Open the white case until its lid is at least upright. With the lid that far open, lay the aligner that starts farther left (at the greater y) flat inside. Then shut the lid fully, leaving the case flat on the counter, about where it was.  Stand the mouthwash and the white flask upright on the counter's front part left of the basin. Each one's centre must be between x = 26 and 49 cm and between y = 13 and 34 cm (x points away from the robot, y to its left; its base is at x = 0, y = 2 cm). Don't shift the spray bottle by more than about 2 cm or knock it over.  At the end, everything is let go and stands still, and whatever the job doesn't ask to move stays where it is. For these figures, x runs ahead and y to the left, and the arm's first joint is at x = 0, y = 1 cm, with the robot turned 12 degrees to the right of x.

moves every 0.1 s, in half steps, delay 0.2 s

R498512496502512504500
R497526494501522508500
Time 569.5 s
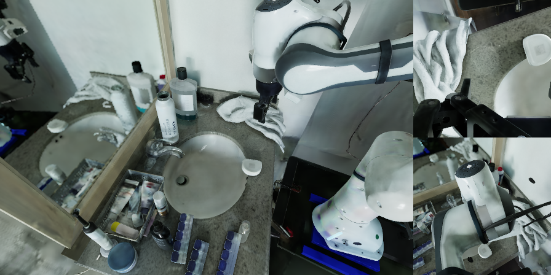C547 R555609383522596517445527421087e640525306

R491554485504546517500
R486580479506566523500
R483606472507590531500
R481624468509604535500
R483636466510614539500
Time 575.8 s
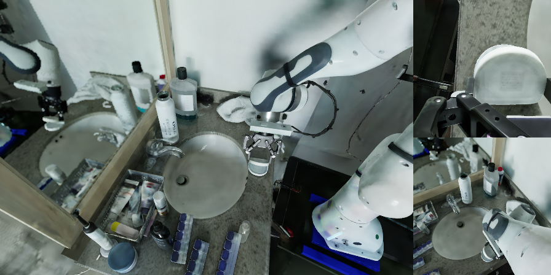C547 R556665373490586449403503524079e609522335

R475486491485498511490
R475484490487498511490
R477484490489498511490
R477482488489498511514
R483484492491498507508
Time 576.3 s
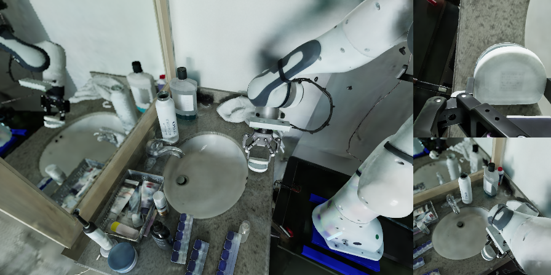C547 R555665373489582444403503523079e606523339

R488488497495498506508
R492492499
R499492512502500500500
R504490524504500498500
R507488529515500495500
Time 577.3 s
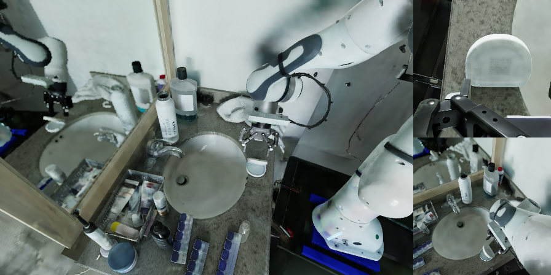C547 R553661380490588453402500522087e609523336

R513486489578502486500
R515496487576502487500
R515502487567502491500
R517506492559502494500
R518502498540502498500
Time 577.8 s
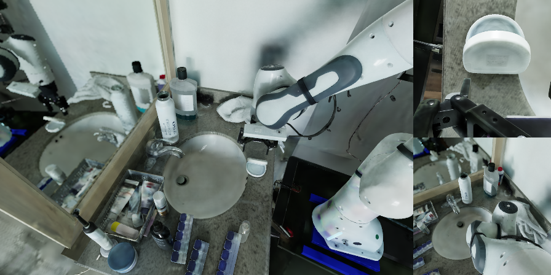C547 R552660379502600492402503521087e618520322

R518498504528502501500
R515494510518502504500
R511494513516502504500
R509496511514502503500
R509496509514500503500
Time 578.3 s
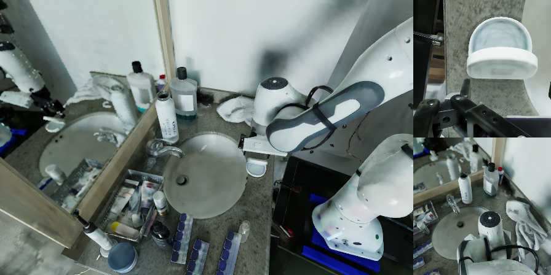C547 R553661378504600504402503522087e620520316

R510498505510500503500
R508496503508500503500
R504496500
hold
hold
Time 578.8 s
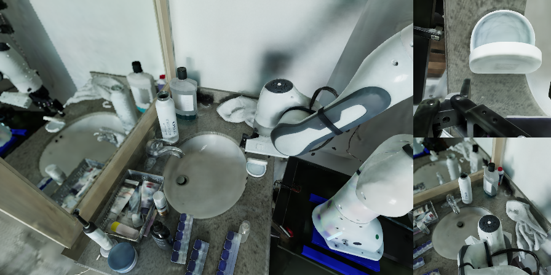C547 R554660379502599510403500522087e621521314

hold
R498502502
R498504502
R498504502
R498504502
R498504502
R498504502
R498502502
R498502502
hold
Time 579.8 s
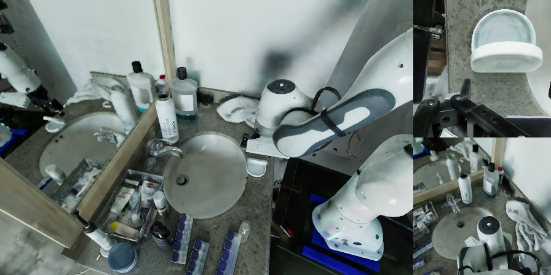C547 R554660379502599511403499522087e622521313

R496500502
R496498504
R498498504
hold
hold
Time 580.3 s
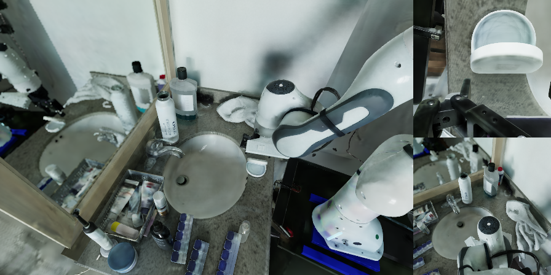C547 R554660379502599511403499522087e621521313

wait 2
R503504494502500498500
R503510488506500497500
R504514482511500495500
R502518476512500497500
R505522472512502499500
R507524471508502499500
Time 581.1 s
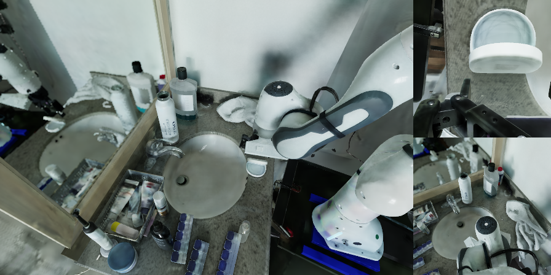C547 R554661378504599514402501522087e620521313

R507522473506502501500
R507522475
R506514482
R507508491
R507504495502502500478
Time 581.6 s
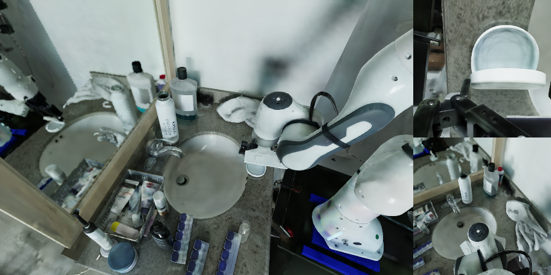C547 R554665374504599517402501522087e619521313

R507502495502502500478
R505502494502502500481
R505502494502500500486
R505502494502500500486
R505502494502500500486
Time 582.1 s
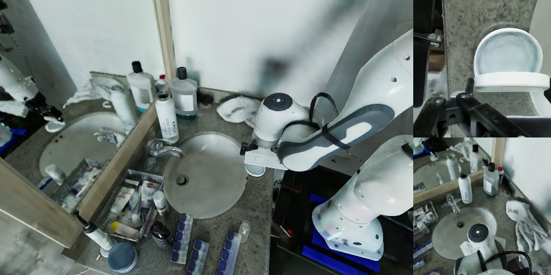C547 R554665374504599517402501522079e618521313

R505498494498502502490
R504492496494502503490
R504488496483500504490
R504484498473500507490
R500482496461498508490
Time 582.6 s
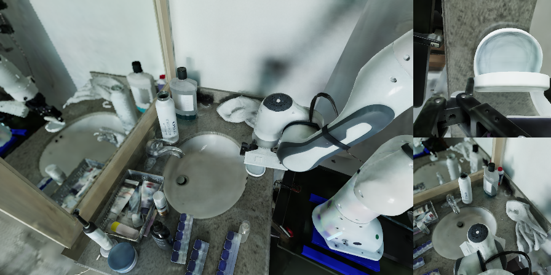C547 R554665375504599516403500523079e619521313

R498482496455498510490
R490482497451496511490
R484486496449496511490
R480490496447494511490
R478494498445494511490
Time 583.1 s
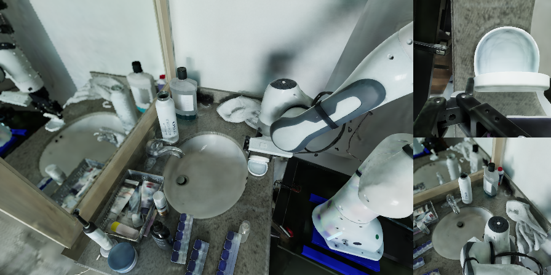C547 R556663376498600494403499525079e621520318

R478494498445494513490
R476496500445494513490
R476494502444496515490
R476494504446496515490
R475494506448496515490
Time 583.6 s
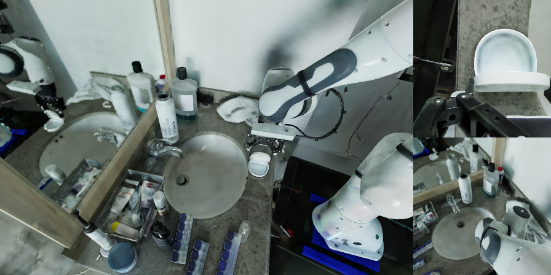C547 R557663376493593465403502525079e616521328

R475494508452496515490
R475492508460496514490
R477492508469496513490
R477488506479498512490
R478486502485498511490
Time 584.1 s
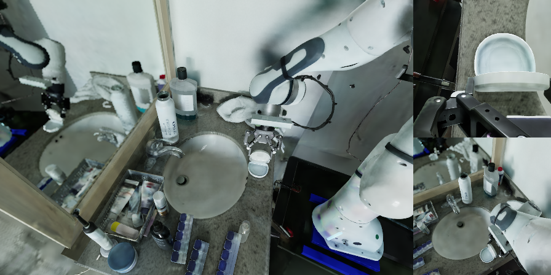C547 R557664376490582444403504523079e607523339

R478484500489498511490
R478484498491498511490
R478484498491500511490
R482486498493500507490
R488490501495500506490
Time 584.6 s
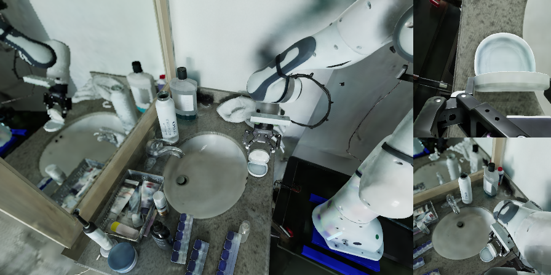C547 R555663376488579440403502523079e604524342

R494496499
R496498498
hold
hold
hold
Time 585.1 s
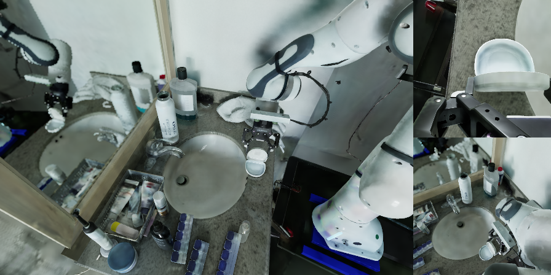C547 R554662377485577438403500523079e604525343

hold
hold
hold
R502500500500500498514
R502500500500500498508
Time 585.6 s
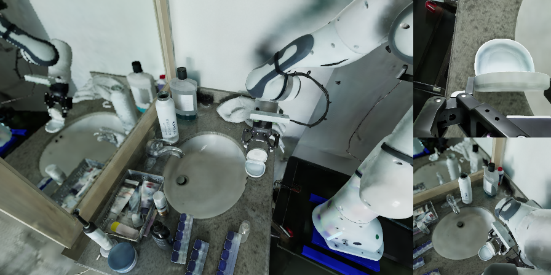C547 R554662377486577438403500522079e604525343

R502500500500500498508
hold
R503486510504500498500
R506474523508500497500
R510450539515500495500
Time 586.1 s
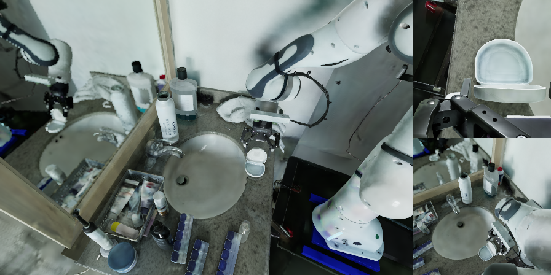C547 R554662377486578438403500522087e604524342

R517432554519500494500
R514418560529494495500
R512412559535488495500
R501414556549476497500
R489418553558466500500
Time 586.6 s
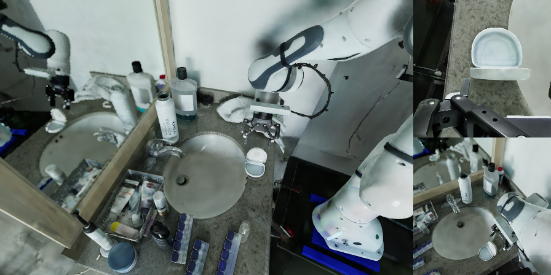C547 R554653386488584447402499521087e609523338

R477432552566448502500
R471446549570434505500
R466464555558412508500
R464476561543392510500
R463490573533384507500
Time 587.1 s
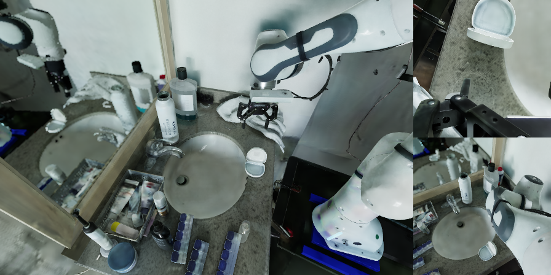C547 R549640396498597477401495487087e617521329

R457500588528382505500
R450508596526380503500
R446516597524380502500
R444528597524376500500
R444536597526374501500
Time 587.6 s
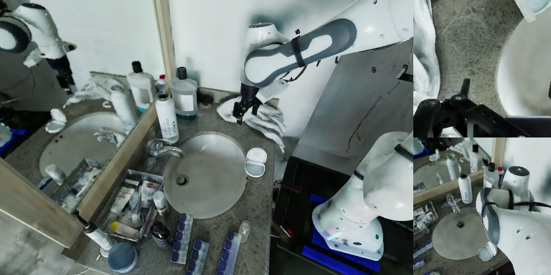C547 R542638408503600494435497424087e613521330

R449546587524380500491
R454552578524390502491
R464558565520406502466
R468558555518420502474
R476556544514438501460
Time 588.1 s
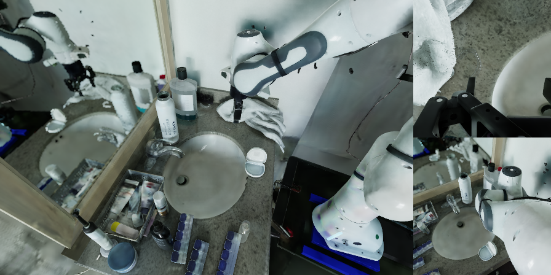C547 R534646420500600507499507400076e604523337

R476554538512452501468
R481536528510468503477
R486520523508480503487
R488506519506488505500
R488496517506492505500
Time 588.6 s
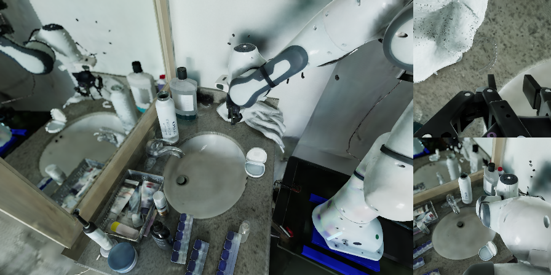C547 R532655424499599511525511404033e598526342

R490494517506494505500
R490496515506494505500
R493498513504494504500
R497500508
R498502504
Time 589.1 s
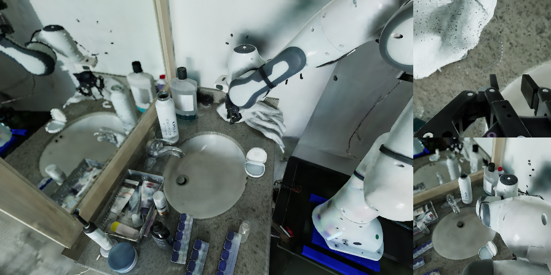C547 R531655426497599513528513405033e597526342

R496502498
R496502496
R496502496
hold
hold
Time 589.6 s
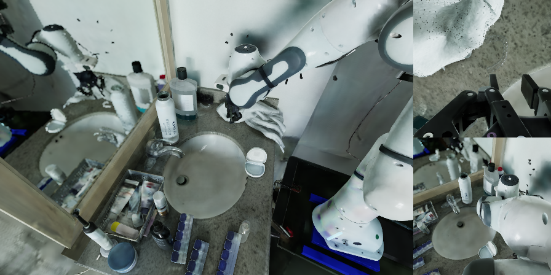C547 R530655426496599513529514405033e597526343

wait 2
R508512503500498496500
R514526503501494492500
R520542506501490486493
R525552510504486482493
R523550514506488484495
R518542518505490488500
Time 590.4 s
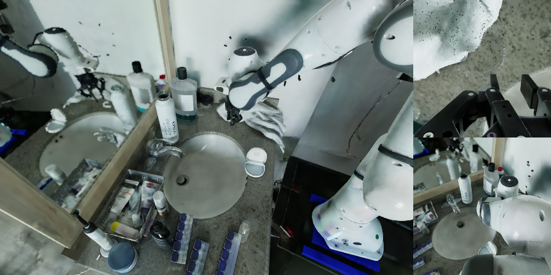C547 R532660426499599512533512406026e595527344

R514534517505494492500
R510528519505496492500
R508524519505496494500
R506524517505498494500
R506522517505498494500
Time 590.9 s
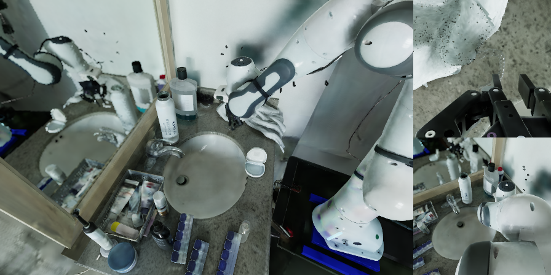C547 R534667426502599512536511407027e591530348

R507522515504498496500
R507514515504498496500
R507506513
R507504511
R505500509
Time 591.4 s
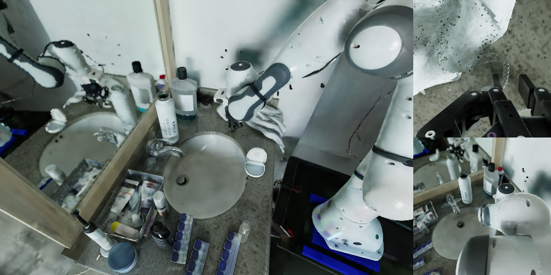C547 R534671427502599513536511407027e589531349

R505500509
R505500509
R505500509
R503500506
R504500504
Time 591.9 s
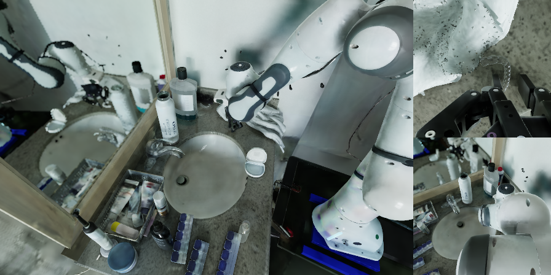C547 R534671428503599514537512408027e589531350

hold
hold
hold
hold
R498502498500500500473
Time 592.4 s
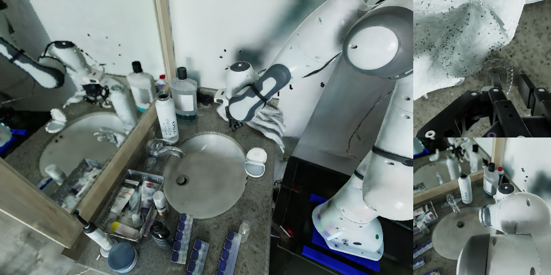C547 R535671429504599514537512408027e589531350

R498502498500500500473
R498502498500500500475
R498502498500500500485
R498500498500500500493
R498500498500500500492
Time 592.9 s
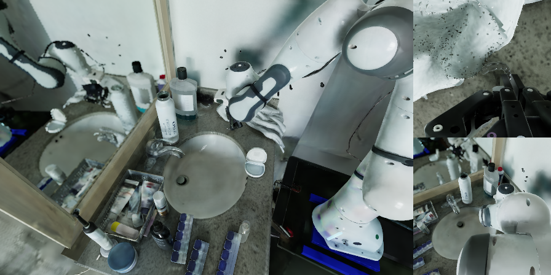C547 R535671429504599514537512408007e589532350

R498500498500500500492
hold
hold
hold
R498482496
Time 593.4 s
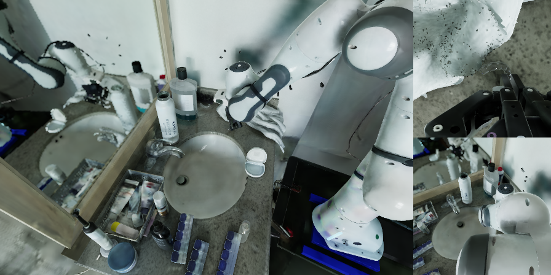C547 R535671428504599514537512408007e589531349

R497466490
R494440479
R495416467
R508400438496512498493
R521392414492524497493
R536392377490540497493
R551394348488550497493
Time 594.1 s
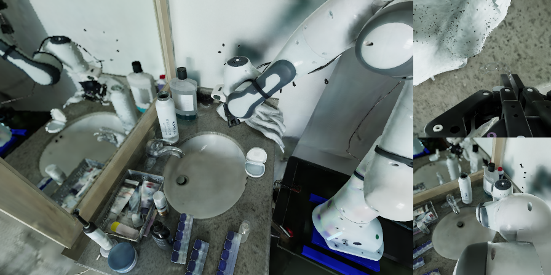C547 R531661425504599515532513406007e595528344

R559406327488554499493
R562414317490556499493
R563434311494556499493
R563448309496558500493
R561470311498556502493
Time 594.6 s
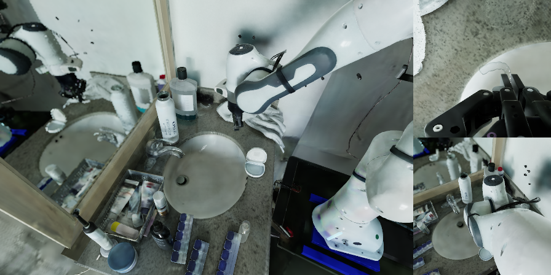C547 R536646399509599507499507400007e611522330

R558484315498556502493
R557506345498548502493
R556524377500540502493
R558548421502528500493
R553568455504518500493
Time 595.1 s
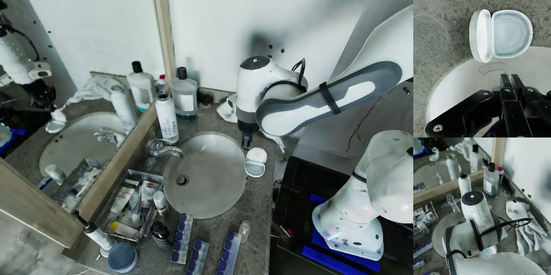C547 R543645371510599505467509406007e626521318

R542572478506510503493
R537570494506506501493
R530546503506504499493
R522526506
R513510507
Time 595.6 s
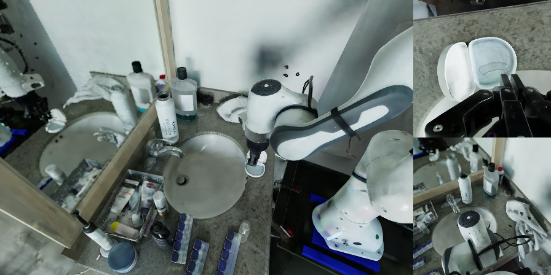C547 R549657365510599507460510409007e628521316

R509504507
R510502505
R510502503
R508502501
R506500501
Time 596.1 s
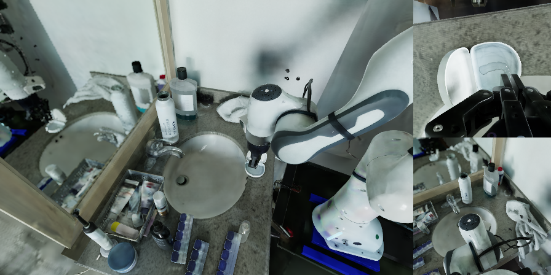C547 R550658365511599508459512409007e626521316

hold
hold
hold
hold
hold
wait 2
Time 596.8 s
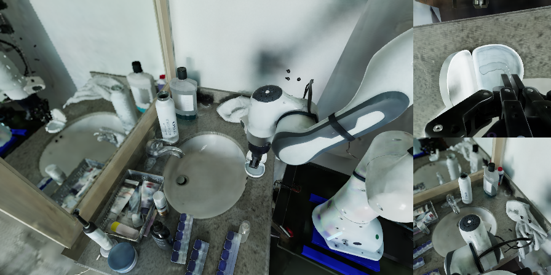C547 R551658366511599508459512410007e626521315

hold
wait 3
R500514500
R500526500504500498493
R500538500
R500546500506500499493
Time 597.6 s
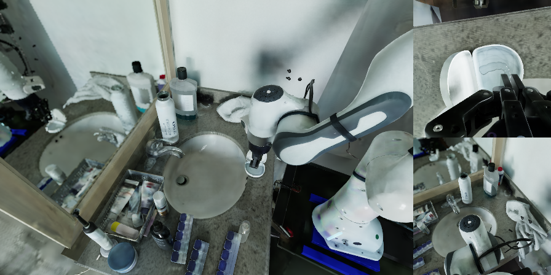C547 R551658366511599509459513409007e626521315

R500548500
R500548502
R500546504
R500544504
R500534504
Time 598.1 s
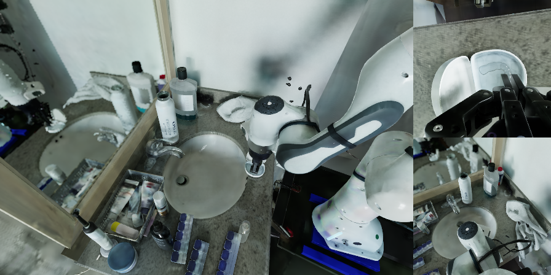C547 R552665365511599512460516410007e622520317

R498524504
R496514504
R494510503
R494508503
R494508503
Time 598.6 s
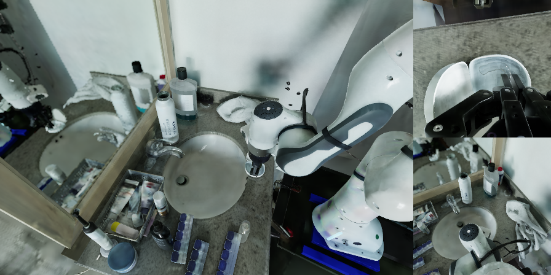C547 R553668365511599512460515410007e618520319

R496508504
R496506504
R496502504
R494500503
R496498502
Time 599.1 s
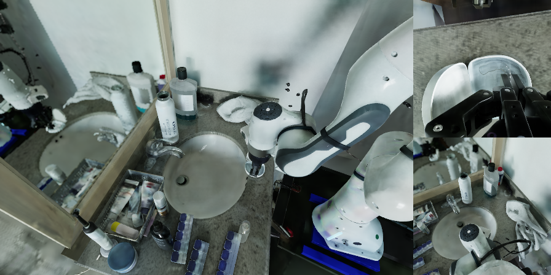C547 R552669366511599512459515410007e617520320

hold
hold
hold
R502498500500500500514
R502498502500500500510
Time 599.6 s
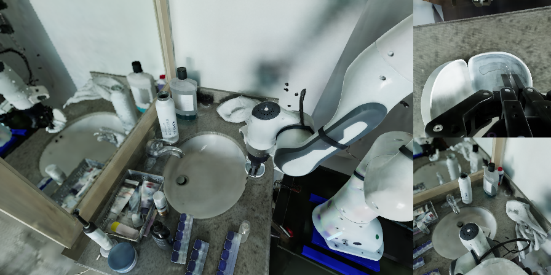C547 R552669366511599512459515410007e616520321

R502498502500500500509
R502498502
R502498502
R502498502
R502480502
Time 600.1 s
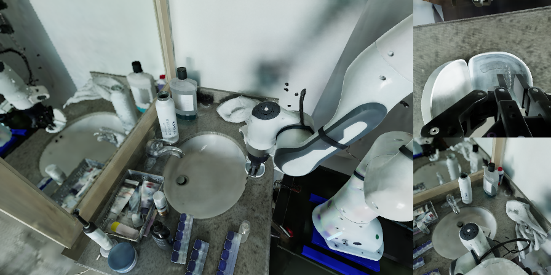C547 R551669366511599512459515410016e617520320

R502460502
R504434500
R506412497498502500500
R503394486489520509518
R500384478484540519518
R502394478476560522525
R504408478470574523516
